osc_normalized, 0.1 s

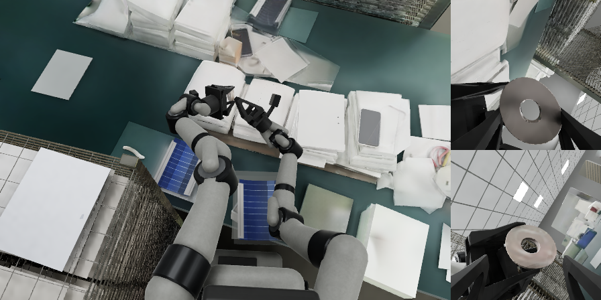R 602 39 266, 45 73 50, 58 18 -79, 69. L 612 66 286, 65 -63 -43, 60 7 80, 49. Camera 25 52 1212, 38 2 -92, 5 -100 0

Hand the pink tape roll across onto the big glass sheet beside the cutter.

[-0.004, -0.006, -0.004, 0.000, 0.000, 0.000, -0.56, 0.007, 0.007, 0.005, 0.000, 0.000, 0.000, 0.84]
